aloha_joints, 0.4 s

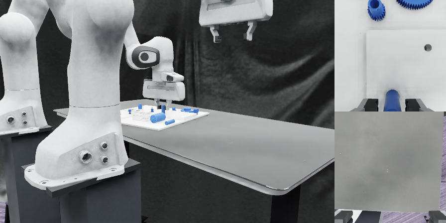R joints -9 -32 -12 -154 -8 123 29, 335 -386 300, 0 0 -100, 0 -100 0, 78. L joints -19 27 -4 -131 5 158 8, 482 36 47, 0 0 -100, 17 -99 0, 27. Camera -312 -802 235, 69 70 -18, 72 -70 0
[-0.331, 0.478, -0.077, -2.278, 0.090, 2.751, 0.135, 0.35, -0.163, -0.562, -0.213, -2.696, -0.139, 2.143, 0.510, 1.00]

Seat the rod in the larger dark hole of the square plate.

[-0.333, 0.470, -0.076, -2.280, 0.089, 2.745, 0.135, 0.36, -0.163, -0.562, -0.213, -2.696, -0.139, 2.143, 0.510, 1.00]
